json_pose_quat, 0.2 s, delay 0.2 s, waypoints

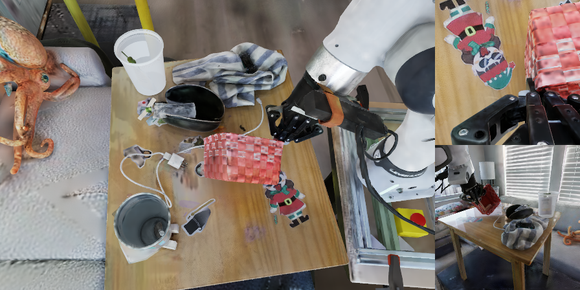R 363 77 108, 38 33 -86, 92 -1 40, 3. Camera 461 357 649, 3 -45 -89, -100 -7 0
{"arm": {"position": [0.363, 0.077, 0.108], "rotation": [0.026, 0.661, 0.703, 0.262], "gripper": 0.003}}

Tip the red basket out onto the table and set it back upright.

{"arm": {"position": [0.295, 0.082, 0.096], "rotation": [-0.131, 0.579, 0.688, 0.416], "gripper": 0.000}}
